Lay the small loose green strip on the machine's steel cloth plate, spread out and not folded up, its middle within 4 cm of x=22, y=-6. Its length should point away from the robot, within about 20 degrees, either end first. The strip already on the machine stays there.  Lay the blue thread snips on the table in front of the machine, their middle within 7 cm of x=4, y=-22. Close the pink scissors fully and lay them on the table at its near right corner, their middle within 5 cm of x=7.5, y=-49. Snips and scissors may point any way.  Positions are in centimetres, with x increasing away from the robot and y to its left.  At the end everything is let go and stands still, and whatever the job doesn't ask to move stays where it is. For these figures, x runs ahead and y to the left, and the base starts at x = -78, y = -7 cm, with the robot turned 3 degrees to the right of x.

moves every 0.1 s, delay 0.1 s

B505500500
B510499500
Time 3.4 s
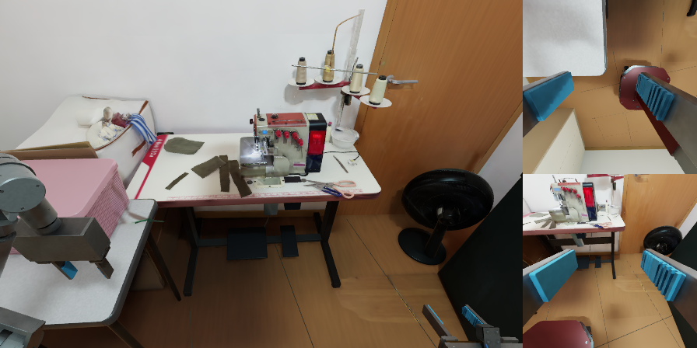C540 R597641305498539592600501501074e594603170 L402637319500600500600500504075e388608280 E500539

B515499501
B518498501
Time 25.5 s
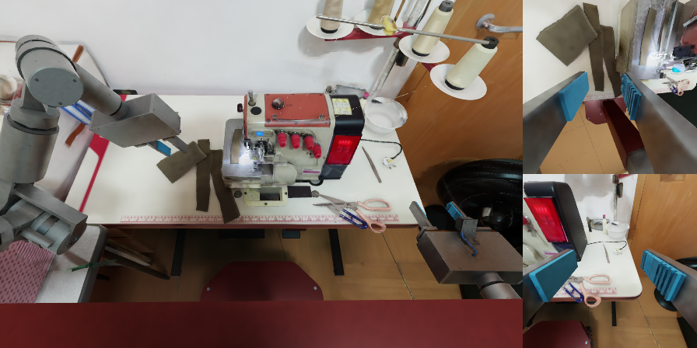C561 R594637301501539592600501498074e587600166 L446633337530594514595469501039e397603287 E500560

hold
R495506501493509504464
R490512502486518508464
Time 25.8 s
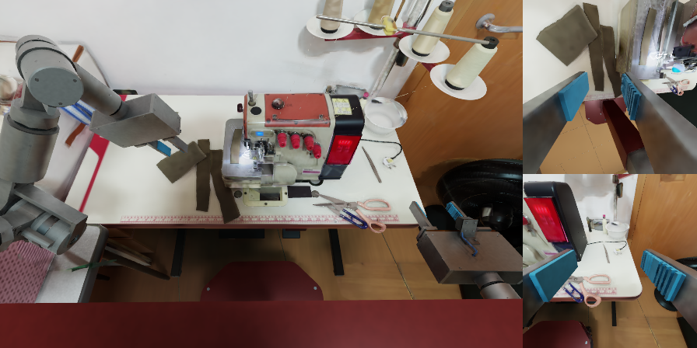C561 R594638301503541591600502496064e585600167 L446633337530594514595469501039e397603287 E500560

R488511504485522510485
R488511504485522511500e452526543
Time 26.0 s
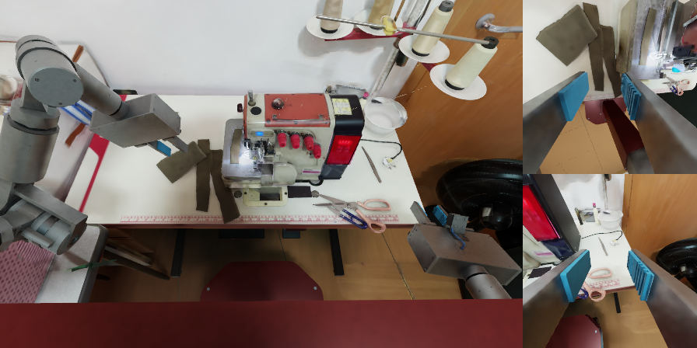C561 R592641301513551585598507480041e573605172 L446633337530594514595469501039e397603287 E500560

R488512504485522511500e478534552
R489511504484521509500
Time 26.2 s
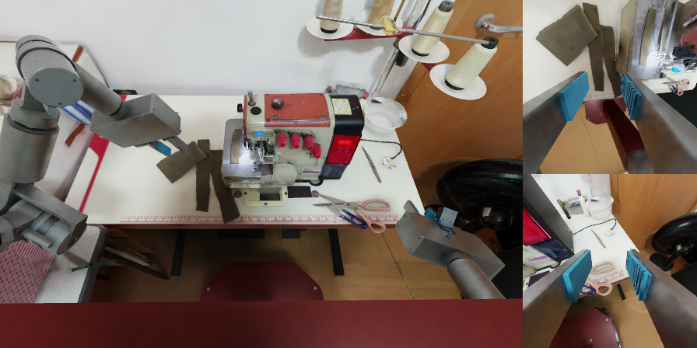C561 R590644302522562575592512463039e564611182 L446633337530594514595469501039e397603287 E500560

R488510505485521509500
R489510505485521510500e503532581
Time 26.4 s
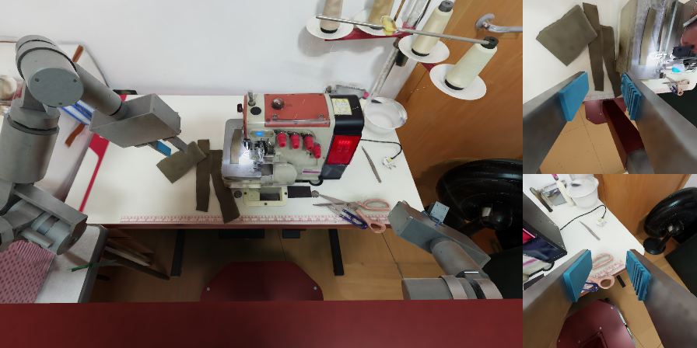C561 R588647302529572563584513447039e562618196 L446633337530594514595469501039e397603287 E500560

R489510505485521509500e505522584
R489509506485521509500
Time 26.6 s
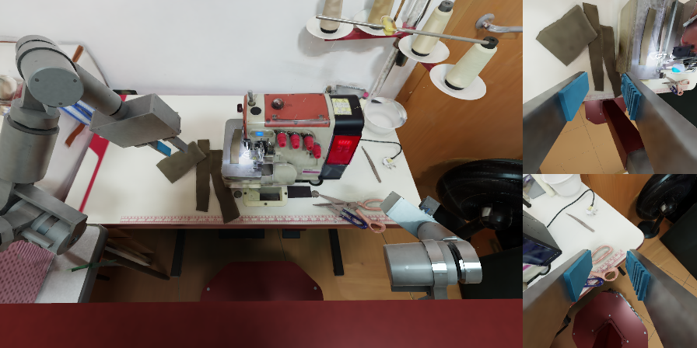C561 R585650302532581549573512433039e562624213 L446633337530594514595469501039e397603287 E500560

R489509506485520510500
R488510505485520510500e503495565
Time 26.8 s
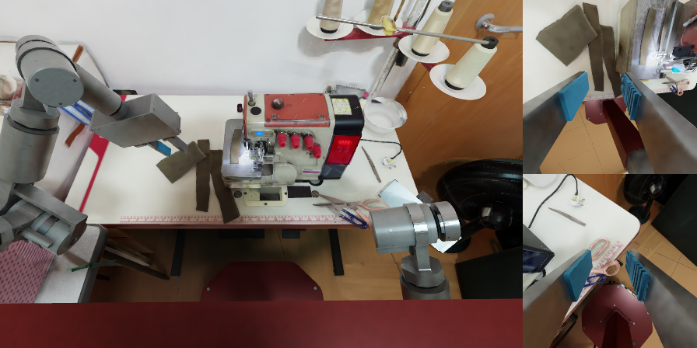C561 R584652303533588534561508421039e562626229 L446633337530594514595469501039e397603287 E500560

R488511505489522511500e505494549
R488512505493523512500
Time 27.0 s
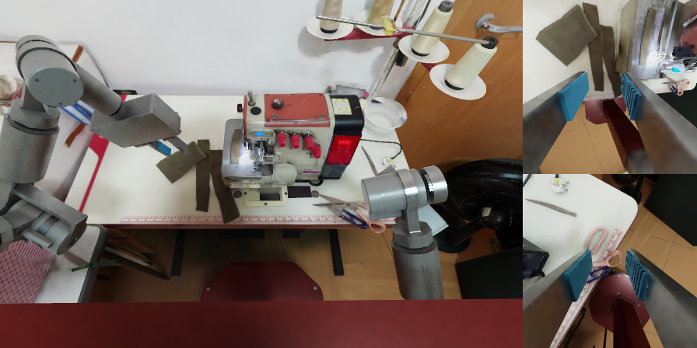C561 R581654304530593523551505414039e562625239 L446633337530594514595469501039e397603287 E500560

R487514504497523513500
R486514504500524513500
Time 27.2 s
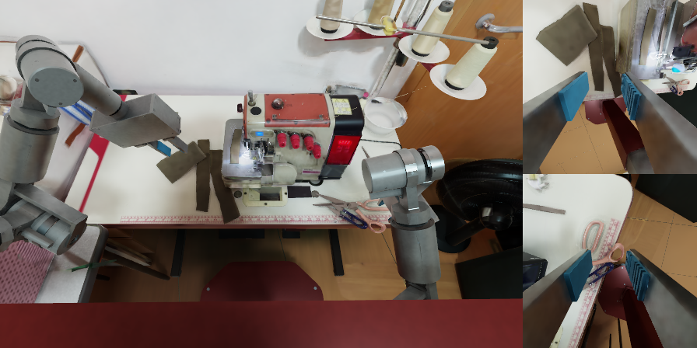C561 R578658305524597511529504405039e562624247 L446633337530594514595469501039e397603287 E500560

R486514504500524513500
R486514504501524514500
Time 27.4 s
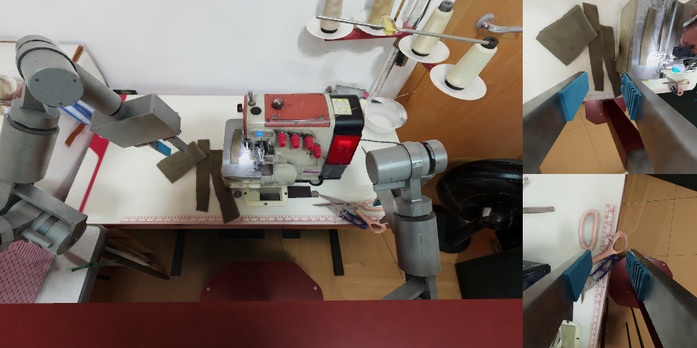C561 R576661305516598507511506401039e562623249 L446633337530594514595469501039e397603287 E500560

R486514504501524514500
R486514504501524513500
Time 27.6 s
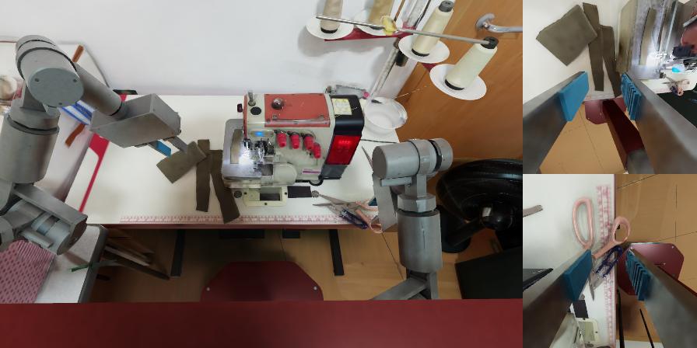C561 R573664306507600506491507401039e562623249 L446633337530594514595469501039e397603287 E500560

R486514504501524513500
R486515503501524513500
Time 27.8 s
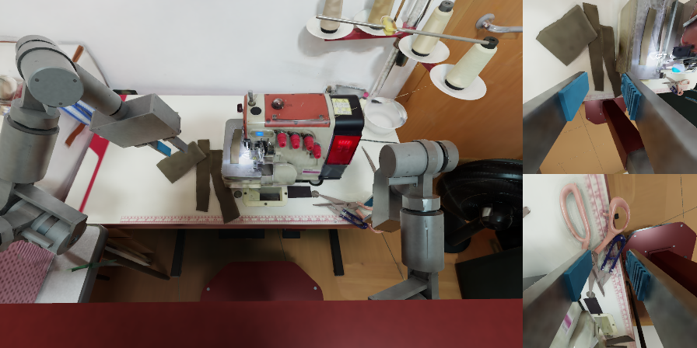C561 R570667308498600508472507404039e562623249 L446633337530594514595469501039e397603287 E500560

R486515503501522512500
R487516503501520512500
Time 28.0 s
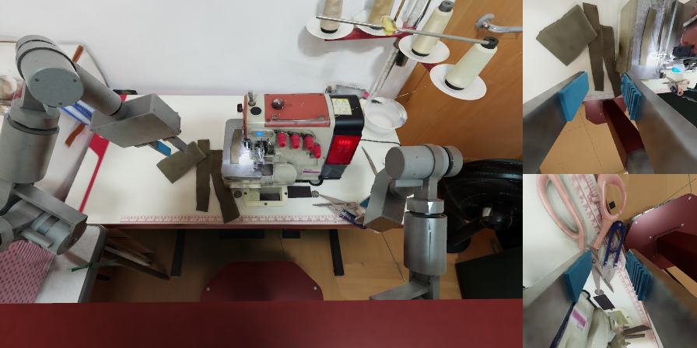C561 R567669308492599509459505409039e562624248 L446633337530594514595469501039e397603287 E500560

R489519502501511507500
R490521502500503501500
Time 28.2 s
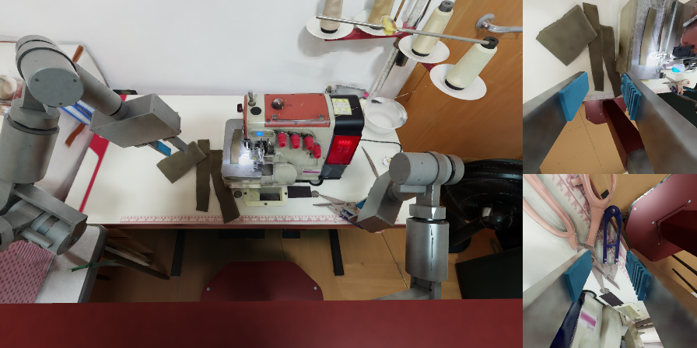C561 R565673309485598512445502416039e562625245 L446633337530594514595469501039e397603287 E500560

R494512501e511505495
R498503500e511504498
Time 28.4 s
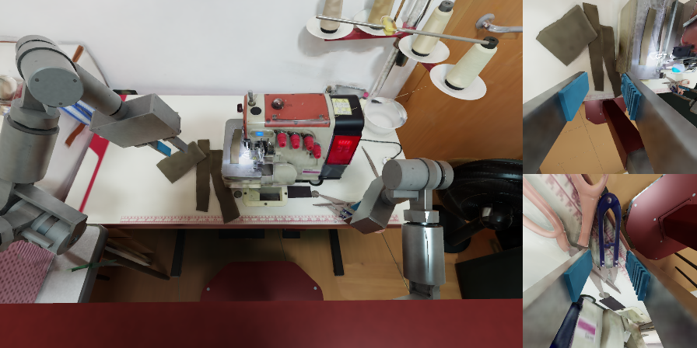C561 R562677310484598513443501418039e563625243 L446633337530594514595469501039e397603287 E500560

hold
hold
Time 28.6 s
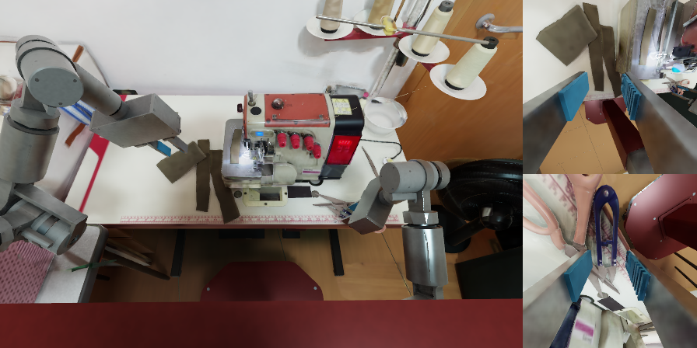C561 R561678310484598512443501418039e565626242 L446633337530594514595469501039e397603287 E500560

hold
R501501499
R501502499
R502503499e515505498
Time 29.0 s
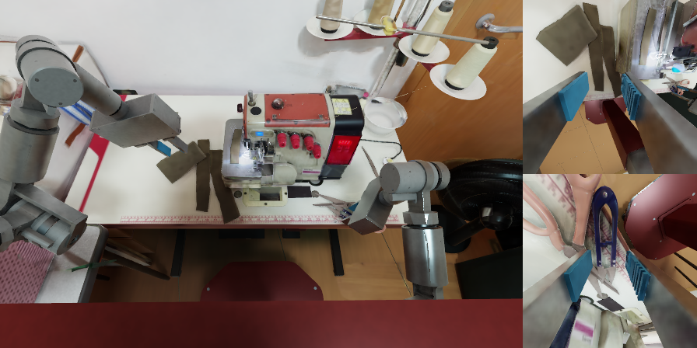C561 R561678309484598512443501418039e565626242 L446633337530594514595469501039e397603287 E500560

R502503498e520506497
R502503498
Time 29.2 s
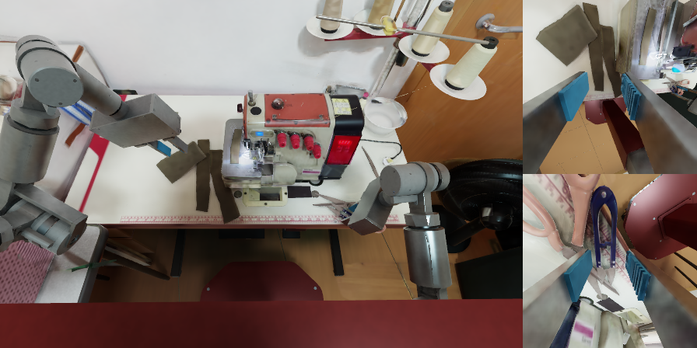C561 R561678309484598512443501418039e567627242 L446633337530594514595469501039e397603287 E500560

R500503500
R500503500e515503499
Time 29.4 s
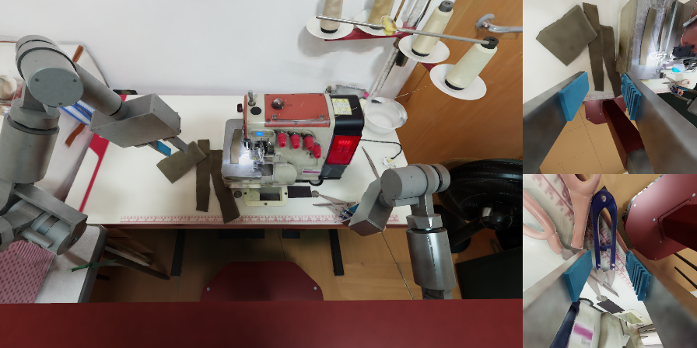C561 R562679309484598512443501418039e570628241 L446633337530594514595469501039e397603287 E500560

R500503500e520504499
R502504499
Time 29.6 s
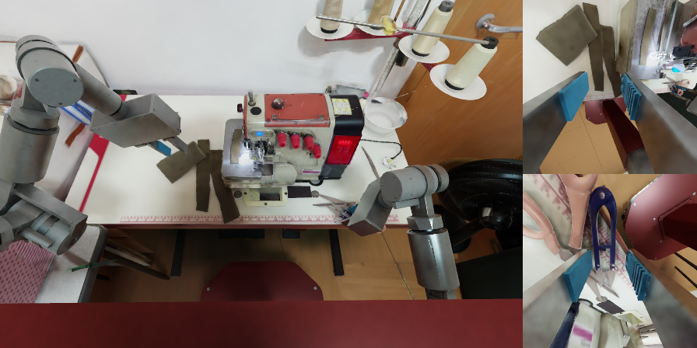C561 R562680309484598512443501418039e573628241 L446633337530594514595469501039e397603287 E500560

R501503500
R500503500
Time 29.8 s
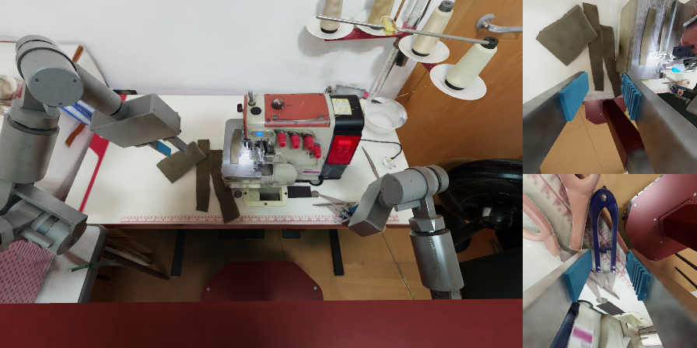C561 R562680309484598513443501418039e575629241 L446633337530594514595469501039e397603287 E500560

R500503500e517502500
R500503500e520502500
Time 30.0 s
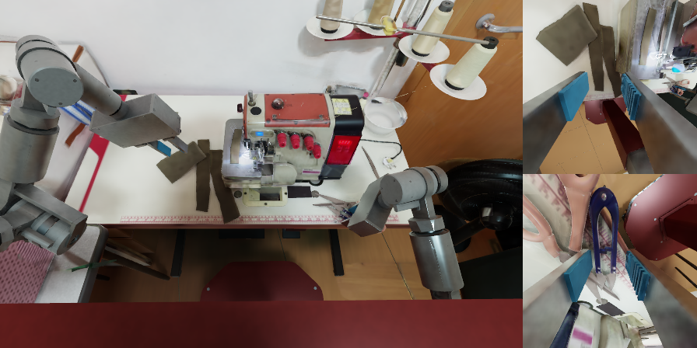C561 R562681309484598513443501418039e576629241 L446633337530594514595469501039e397603287 E500560

R502503500
R500503500
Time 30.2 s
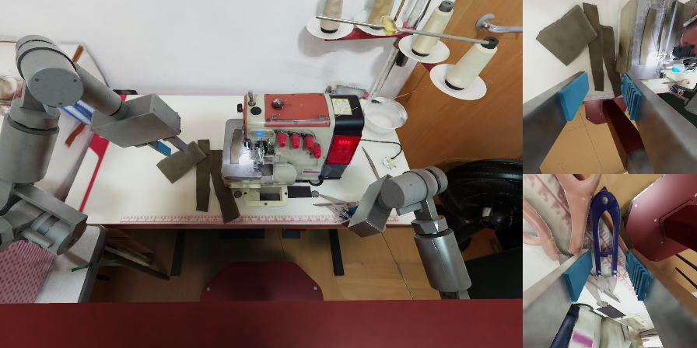C561 R562682309484598512443501418039e580629241 L446633337530594514595469501039e397603287 E500560

R500503500
R500503500e512501500
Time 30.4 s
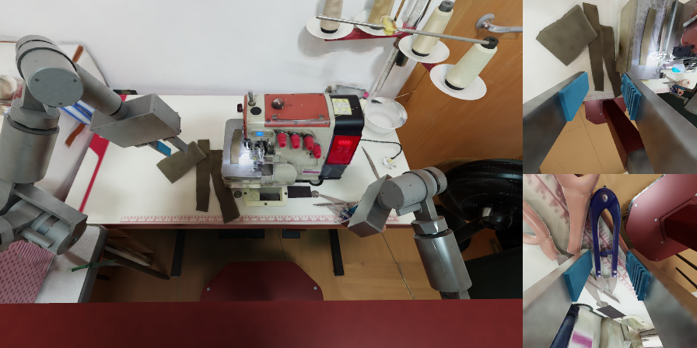C561 R562682309484598513443501418039e580629241 L446633337530594514595469501039e397603287 E500560

R500500500
R500500500
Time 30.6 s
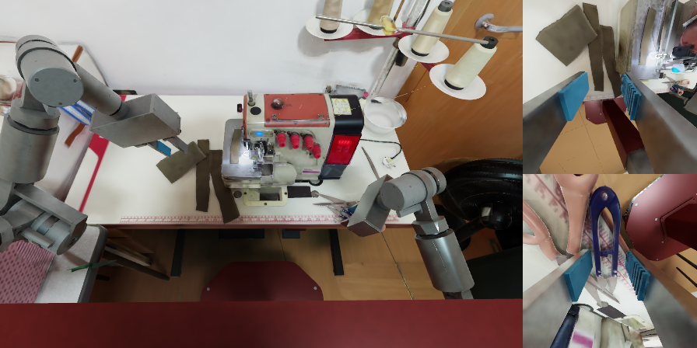C561 R562682309484598513443502418038e582629241 L446633337530594514595469501039e397603287 E500560

R500500499
R500499499
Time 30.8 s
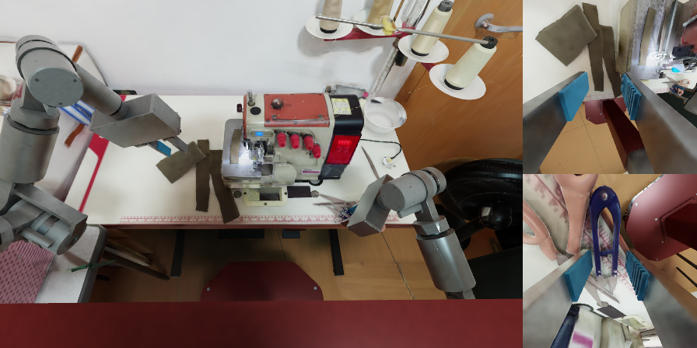C561 R562682309484598513443502418038e583629241 L446633337530594514595469501039e397603287 E500560

hold
R500500500500500500495
R500500500500500500495
R500500500500500500490
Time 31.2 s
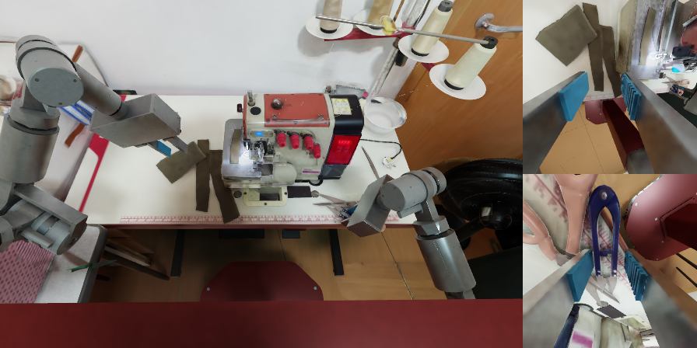C561 R562682309484598513443501418036e583629241 L446633337530594514595469501039e397603287 E500560

R500500500500500500490
R500500500500500500490
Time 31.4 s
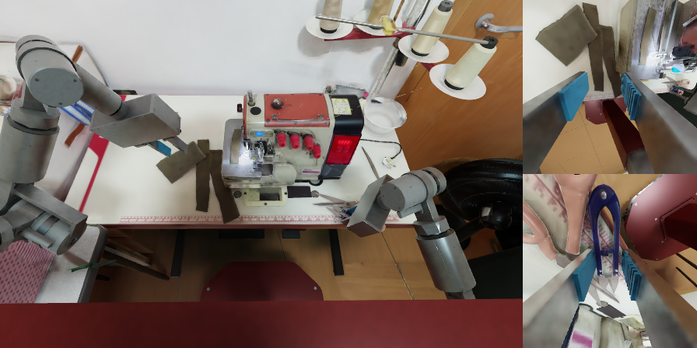C561 R562682309484598513443501418028e583629241 L446633337530594514595469501039e397603287 E500560

R500500500500501500490
R500500500500500500490
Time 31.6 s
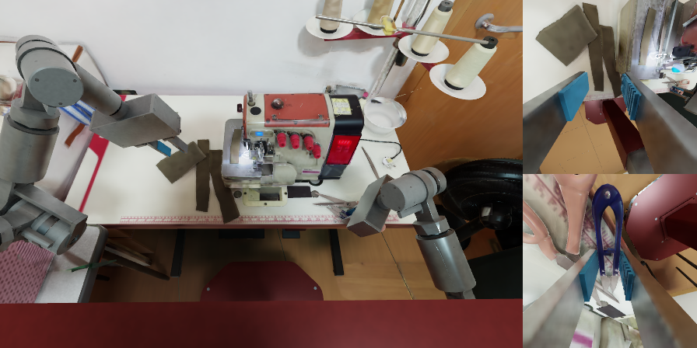C561 R562682309484598513443501418022e583629241 L446633337530594514595469501039e397603287 E500560

R500500500500500500490
R500500500500500500495
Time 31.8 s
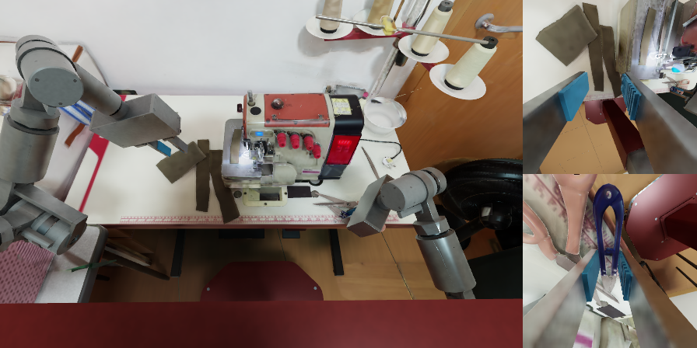C561 R562682309484598513443501418020e583629241 L446633337530594514595469501039e397603287 E500560

R500500500500500500495
R500491500500500500495
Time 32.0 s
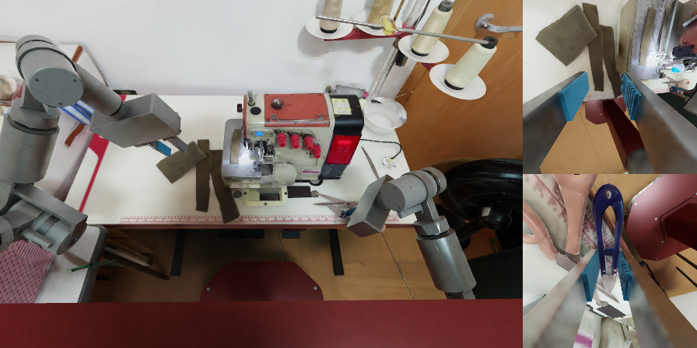C561 R562682309484598513443501418020e583629241 L446633337530594514595469501039e397603287 E500560

R499483499500500500505
R499489500
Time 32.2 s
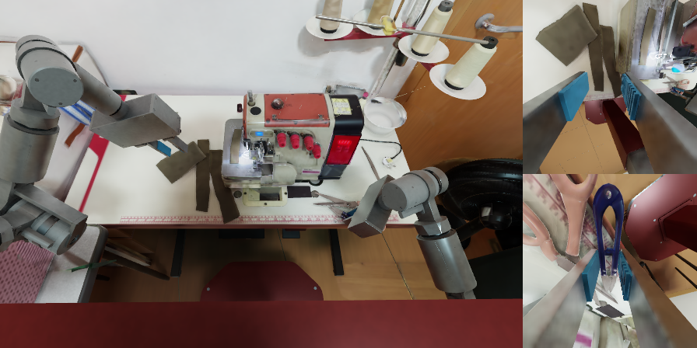C561 R562680308484598512443501418020e583629241 L446633337530594514595469501039e397603287 E500560

R500497500
hold
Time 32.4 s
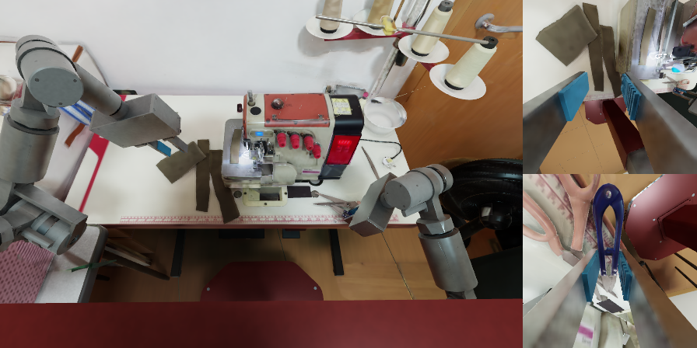C561 R562678308484598512443501418020e582629242 L446633337530594514595469501039e397603287 E500560

hold
R483494502500495500500
R466488503500491500500
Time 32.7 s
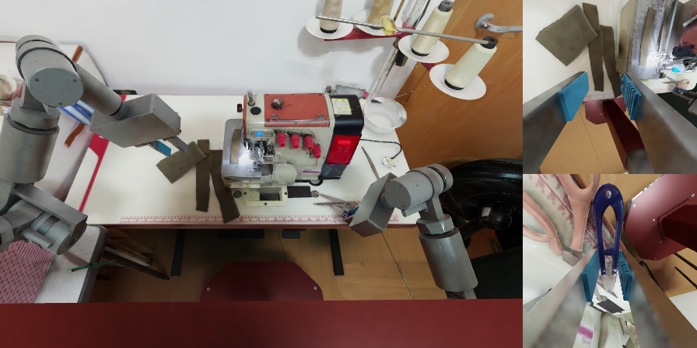C561 R562678308484598512443501418020e582629242 L446633337530594514595469501039e397603287 E500560

R453492505500488500500
R447499505500485500500
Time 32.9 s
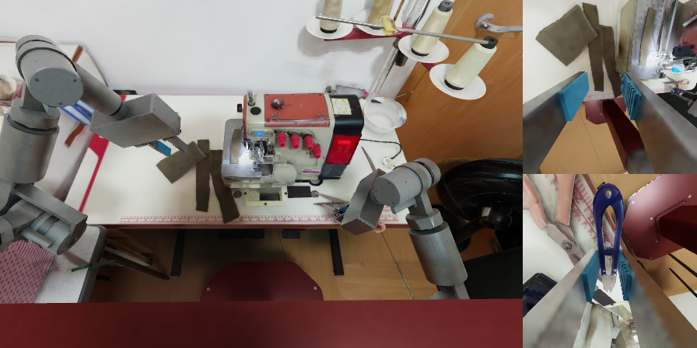C561 R553676309483598510450501413020e578628245 L446633337530594514595469501039e397603287 E500560

R444501505500485501500e488491521
R444502506500485501500e490489524
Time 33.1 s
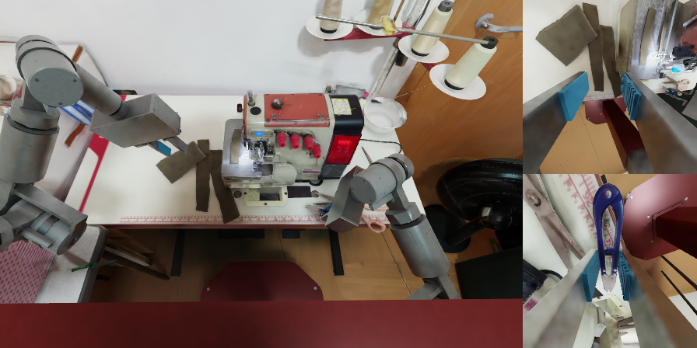C561 R541676310482598508460500408020e574626249 L446633337530594514595469501039e397603287 E500560

R453507505500489500500
R460510505501492500500
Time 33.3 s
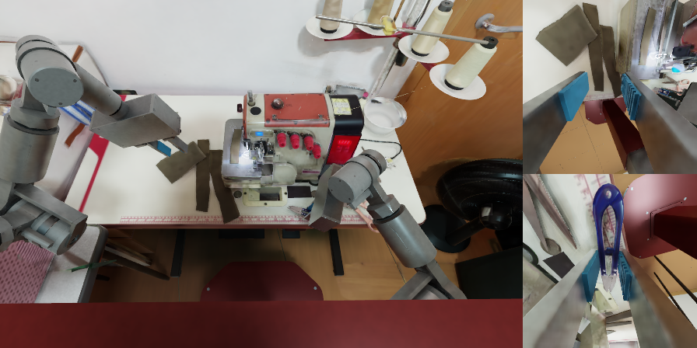C561 R530677311481598506469500405020e572624253 L446633337530594514595469501039e397603287 E500560

R475512502501496500500
R488513501e508498509
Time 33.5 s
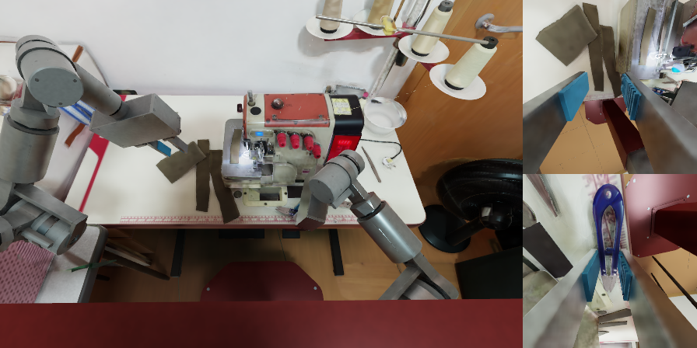C561 R523679312480598506474500403020e569622255 L446633337530594514595469501039e397603287 E500560

R495508500500500500514e511499509
R501502501500499500514
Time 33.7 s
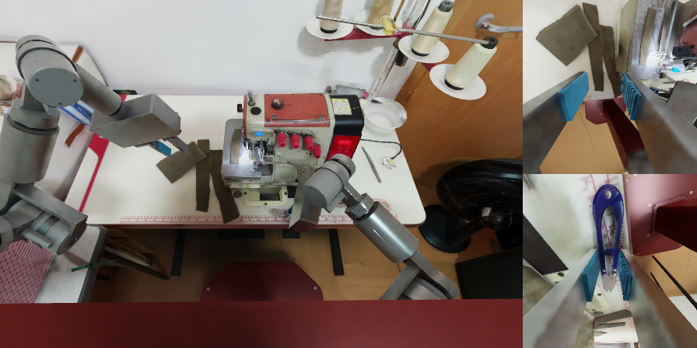C561 R520682312480598505474500403024e570622256 L446633337530594514595469501039e397603287 E500560

R500500500500500500506
hold
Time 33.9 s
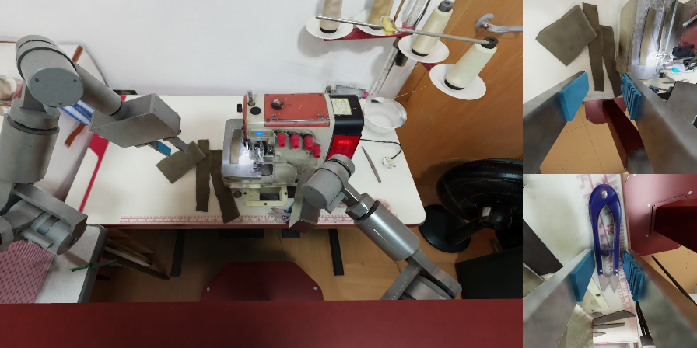C561 R520682311480598505475500403033e571622257 L446633337530594514595469501039e397603287 E500560

R500500500500500500500
hold
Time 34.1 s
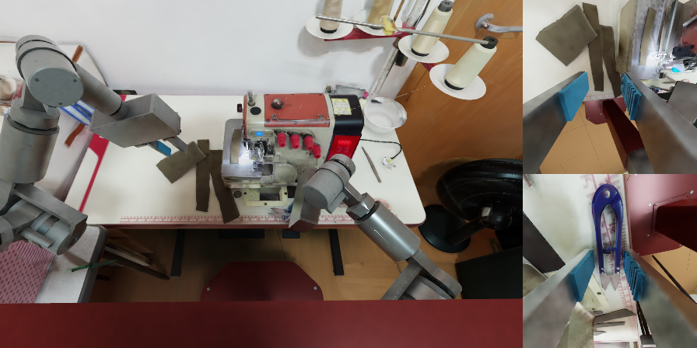C561 R520681312480598506475501403033e571622257 L446633337530594514595469501039e397603287 E500560

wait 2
R510491501500501500520
R521482502500503500520
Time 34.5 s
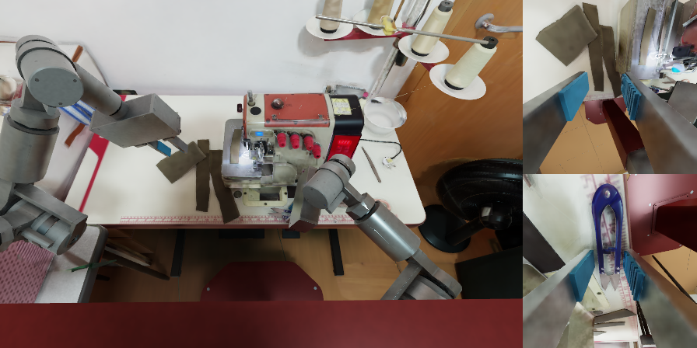C561 R520681312480598506475501403033e571622257 L446633337530594514595469501039e397603287 E500560

R541488505500505500506
R555496507500507501500e540507498
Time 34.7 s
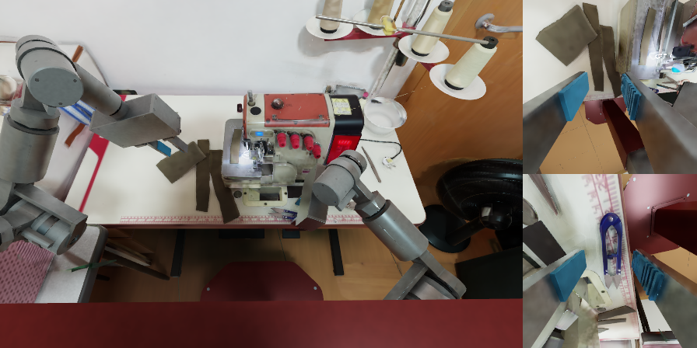C561 R524678312480598506473500404053e573622257 L446633337530594514595469501039e397603287 E500560

R561498508500508501500e543506495
R562498508501507500500
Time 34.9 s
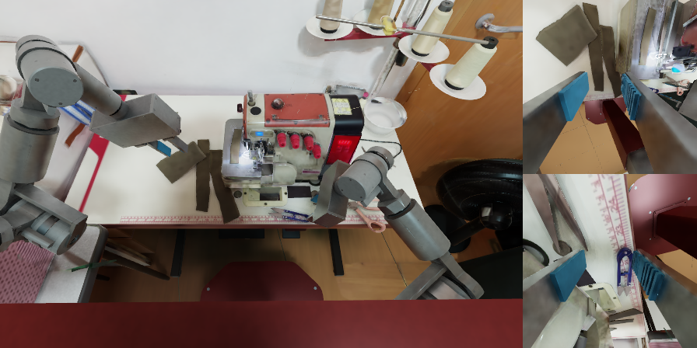C561 R535676314480598507468501405053e581624257 L446633337530594514595469501039e397603287 E500560

R561498507501507500500
R561498507500508500500
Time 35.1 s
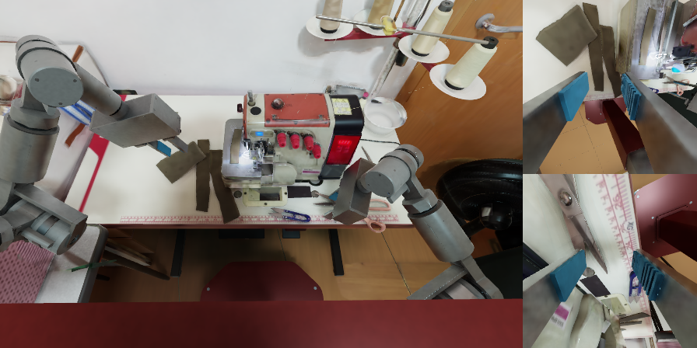C561 R551676316480597510462501408053e590625255 L446633337530594514595469501039e397603287 E500560

R547503506500505500500
R534508505
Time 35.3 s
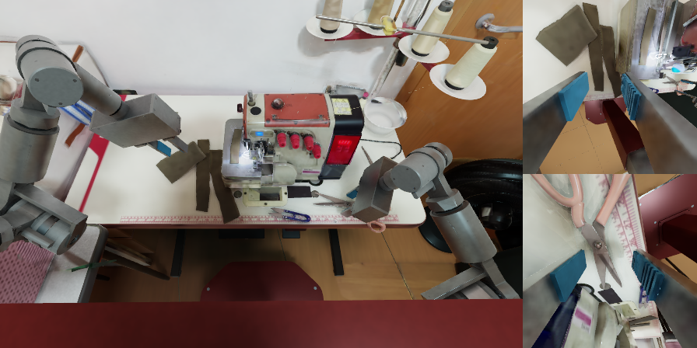C561 R561675317480597510458501409053e596625254 L446633337530594514595469501039e397603287 E500560

R516506502
R504502500e497502498
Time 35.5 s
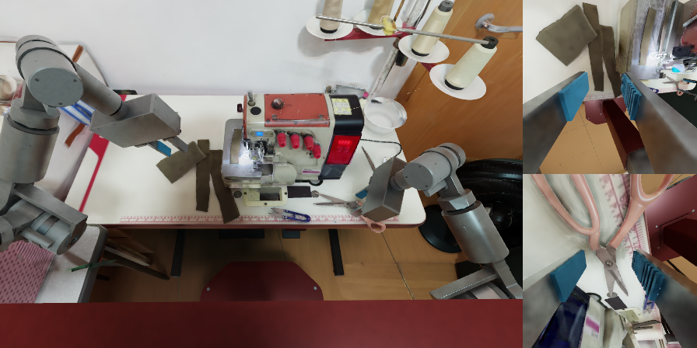C561 R569677317481598510456501410053e600625252 L446633337530594514595469501039e397603287 E500560

Re495502499
hold
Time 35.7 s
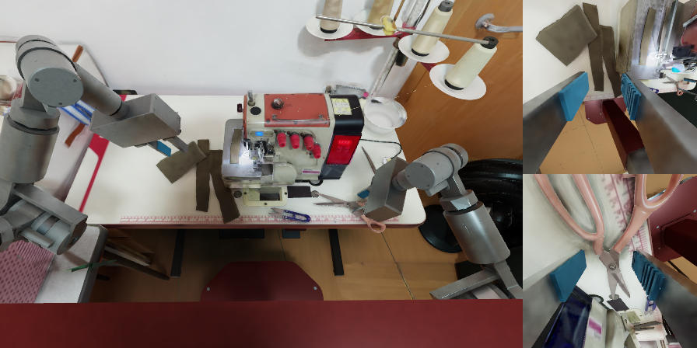C561 R570677318481597511456501410053e600625252 L446633337530594514595469501039e397603287 E500560

hold
hold
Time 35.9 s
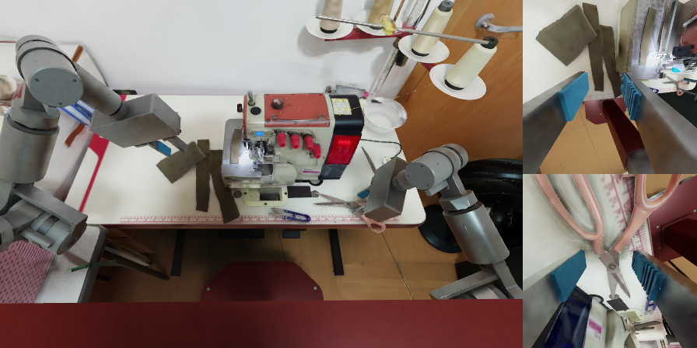C561 R570677318480597511456501410053e600625252 L446633337530594514595469501039e397603287 E500560

R500503500
R500506500
R499508500
